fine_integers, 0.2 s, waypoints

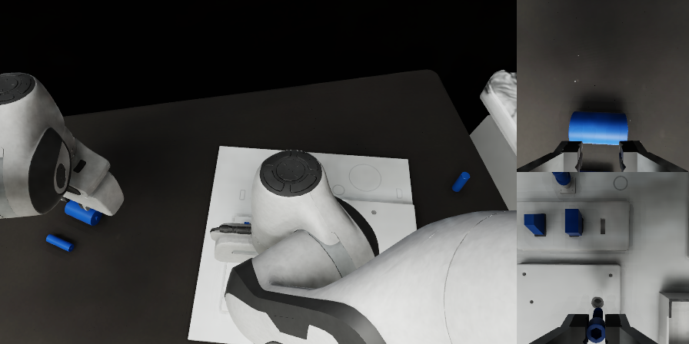R 400 -72 61, 0 1 -100, -25 -97 -1, 12. L 579 255 69, 0 4 -100, -55 -84 -3, 27. Camera 143 7 765, 53 -9 -85, -18 -98 0
39958,-7160,6076,-31050,3969,11,1154,57935,25531,6924,-29755,8885,191,2720

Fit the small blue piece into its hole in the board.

40078,-7018,4948,-31133,4045,-62,0,58230,25703,7623,-30011,9230,-6,2779
